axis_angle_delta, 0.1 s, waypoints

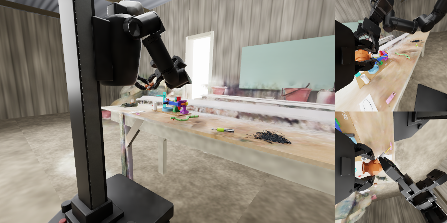R 368 113 213, -8 74 -67, 25 66 70, 58. L 320 88 213, 46 -74 -49, -10 51 -85, 28. Camera -577 -840 258, 76 62 -18, 63 -77 0

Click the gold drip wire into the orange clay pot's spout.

right position: 0.1 -0.1 0.1; rotation: -0.27 -0.74 -0.62 0.5; gripper: 4.4
left position: -0.3 1.0 0.6; rotation: 0.35 0.39 -0.85 0.5; gripper: 2.9
